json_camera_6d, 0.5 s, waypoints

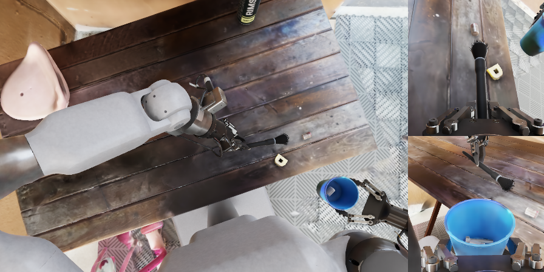R 358 152 723, -75 -30 59, 43 -90 8, 75. L 120 28 738, 67 31 68, 20 80 -56, 15. Camera 800, -2 -9 -100
{"right": {"position": [0.358, 0.152, 0.723], "rotation": [-0.505, -0.307, -0.806, 0.425, -0.902, 0.077], "gripper": 0.075}, "left": {"position": [0.120, 0.028, 0.738], "rotation": [0.717, -0.512, -0.472, 0.204, 0.802, -0.561], "gripper": 0.015}}

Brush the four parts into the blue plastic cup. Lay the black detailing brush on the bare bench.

{"right": {"position": [0.286, 0.189, 0.844], "rotation": [-0.498, -0.322, -0.805, 0.446, -0.891, 0.081], "gripper": 0.033}, "left": {"position": [0.120, 0.028, 0.738], "rotation": [0.718, -0.512, -0.472, 0.204, 0.802, -0.561], "gripper": 0.000}}
